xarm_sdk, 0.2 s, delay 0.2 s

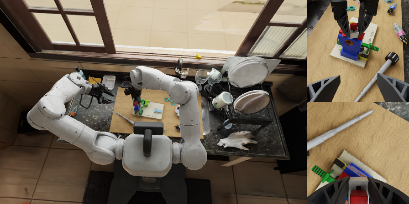R 391 124 155, -13 22 -97, 88 47 -1, 22. L 358 261 219, 7 -70 -71, -97 -21 11, 56. Camera -178 -25 1209, 47 2 -88, 6 -100 1
right.set_servo_cartesian([391.4, 123.7, 154.9, -179.4, -14.6, 117.6])
right.set_gripper_position(206)
left.set_servo_cartesian([358.0, 260.7, 219.3, 171.0, -43.7, -71.7])
left.set_gripper_position(528)

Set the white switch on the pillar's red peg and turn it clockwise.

right.set_servo_cartesian([393.0, 124.1, 152.0, -179.7, -14.5, 103.3])
right.set_gripper_position(0)
left.set_servo_cartesian([358.0, 260.6, 219.3, 171.0, -43.6, -71.7])
left.set_gripper_position(534)
